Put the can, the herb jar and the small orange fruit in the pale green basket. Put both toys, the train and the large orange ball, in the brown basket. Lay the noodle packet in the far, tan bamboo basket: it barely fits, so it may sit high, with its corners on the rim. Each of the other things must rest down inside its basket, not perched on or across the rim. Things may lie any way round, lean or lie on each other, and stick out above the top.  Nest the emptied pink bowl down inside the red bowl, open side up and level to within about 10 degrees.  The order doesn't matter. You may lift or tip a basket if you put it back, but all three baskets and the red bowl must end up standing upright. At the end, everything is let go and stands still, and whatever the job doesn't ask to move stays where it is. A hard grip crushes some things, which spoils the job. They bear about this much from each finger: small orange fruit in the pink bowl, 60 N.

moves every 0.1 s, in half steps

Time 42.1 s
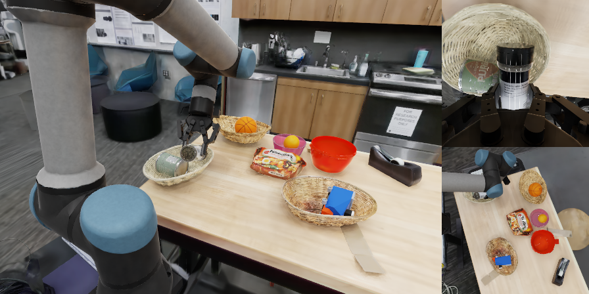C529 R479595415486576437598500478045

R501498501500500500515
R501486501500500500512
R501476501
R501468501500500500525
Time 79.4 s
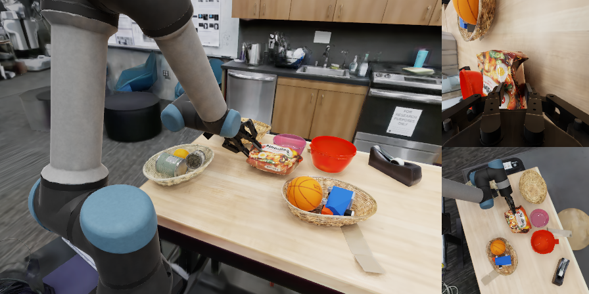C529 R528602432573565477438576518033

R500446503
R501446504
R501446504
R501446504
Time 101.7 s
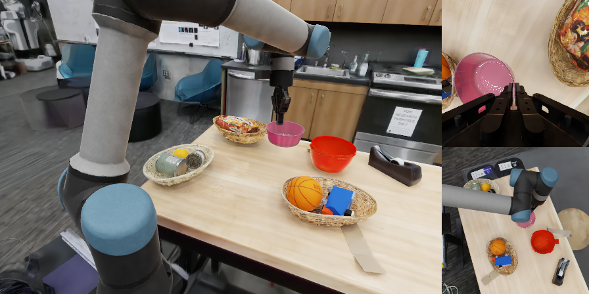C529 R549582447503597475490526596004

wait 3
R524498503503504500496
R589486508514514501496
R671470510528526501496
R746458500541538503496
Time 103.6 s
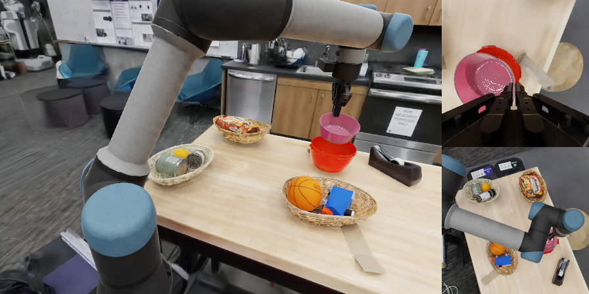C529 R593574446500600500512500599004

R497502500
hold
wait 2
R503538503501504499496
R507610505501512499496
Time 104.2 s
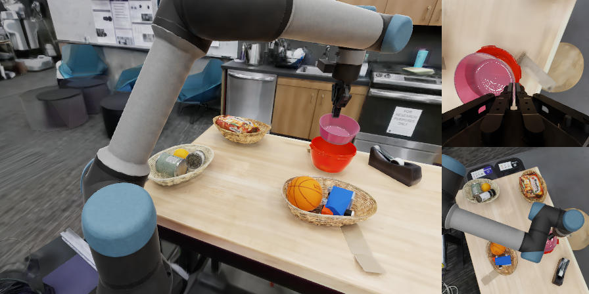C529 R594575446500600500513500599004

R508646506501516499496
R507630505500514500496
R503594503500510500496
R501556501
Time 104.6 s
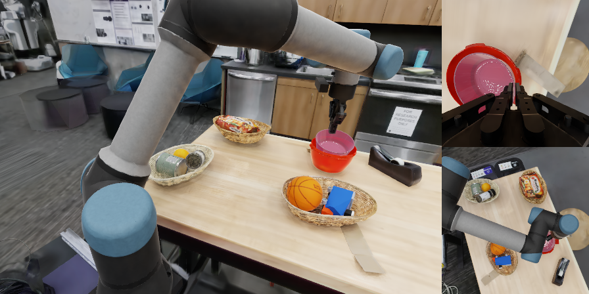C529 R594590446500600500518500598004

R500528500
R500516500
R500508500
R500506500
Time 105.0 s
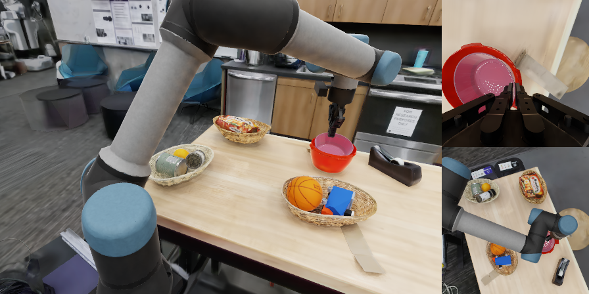C529 R594592446500600500519500598004

hold
hold
hold
hold
hold
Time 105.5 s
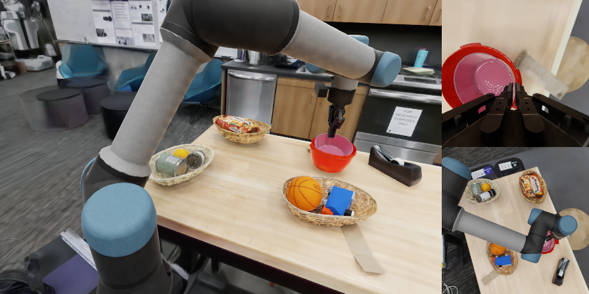C529 R594593446500600500519500598004

R500498500500500500514
R500496500500500500510
R500496500500500500510
R500496500500500500510
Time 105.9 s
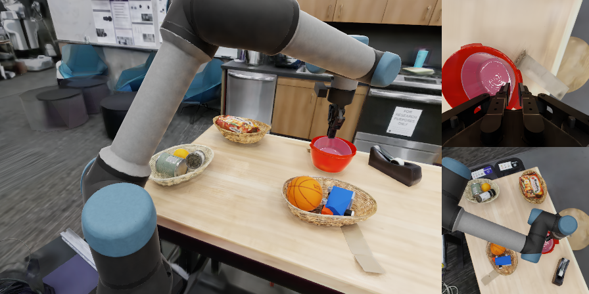C529 R594593446500600500519500598015

R500486500
R501476501
R501466501500500500540
R501458501500500500540
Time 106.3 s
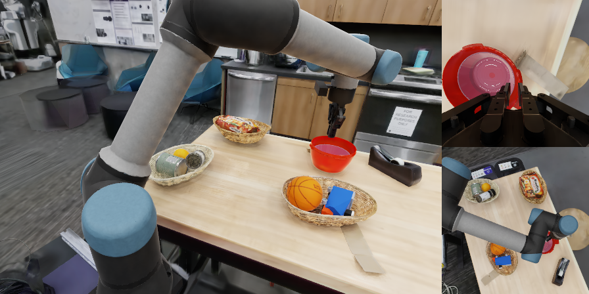C529 R594591446499600500519501598015

R501454501501500499540
R501450501501500499540
R501450501501500499540
R501448501501500499540
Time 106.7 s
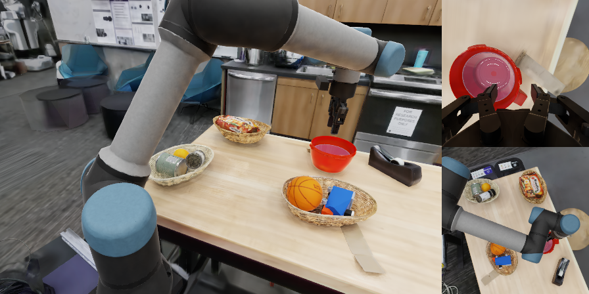C529 R594588446499600499519501598055

R501448501501500499531
R501448501501500499530
R501448501501500499517
R501448501
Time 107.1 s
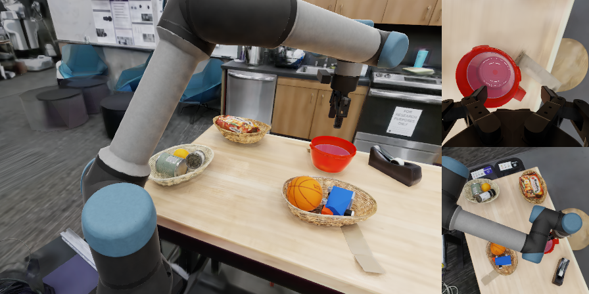C529 R594582446499600499519501598085

R500448500
R500448500
R500458500
R501468501
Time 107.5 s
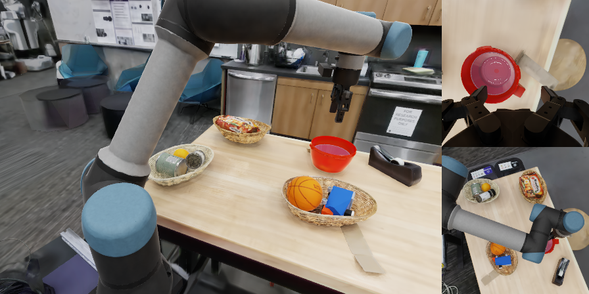C529 R594577446499600499519501598085

R501476501
R501484501
R501486501
R501488501
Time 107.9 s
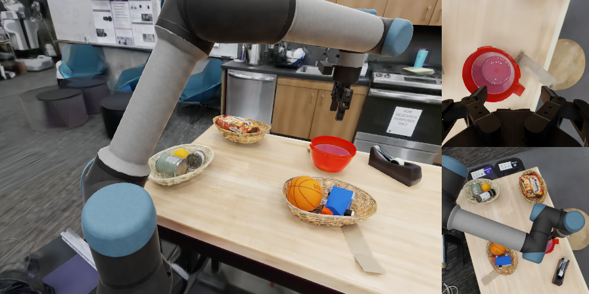C529 R594576446499600500519501598085

R500490500
R500492500
R500496500
hold
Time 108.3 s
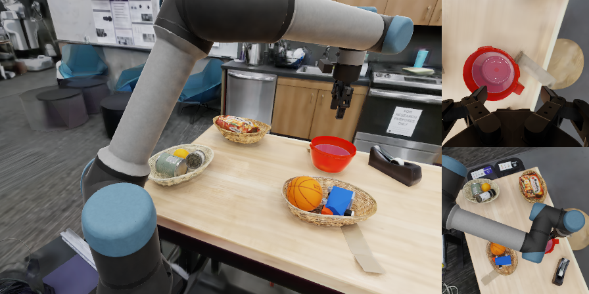C529 R594575446500600500519500598085

hold
hold
hold
hold
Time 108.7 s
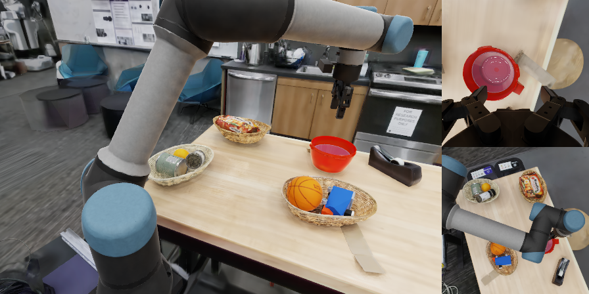C529 R594574446500600500519500598085

hold
hold
hold
hold
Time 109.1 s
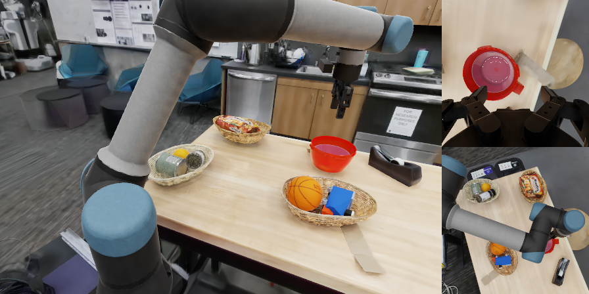C529 R594574447500600500519500598085

hold
hold
hold
hold
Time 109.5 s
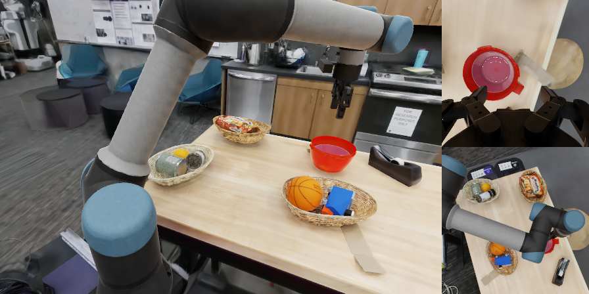C529 R594574447500600500519500598085

done
